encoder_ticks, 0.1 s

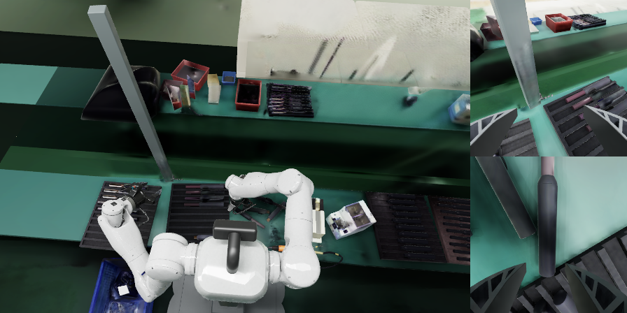R joints 2 -85 -46 -83 -63 -44 12, 375 7 64, 0 0 -100, -87 49 0, 45. L joints 103 -74 -140 -112 15 37 -82, 363 412 235, 76 -31 -57, -37 -93 1, 90. Camera -154 2 1423, 52 2 -85, 7 -100 2
2070,1083,1525,1108,1335,1542,2184,45,3218,1208,450,771,2218,2465,1118,90

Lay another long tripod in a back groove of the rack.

2066,1049,1480,1131,1346,1578,2158,46,3218,1208,450,771,2218,2465,1118,90
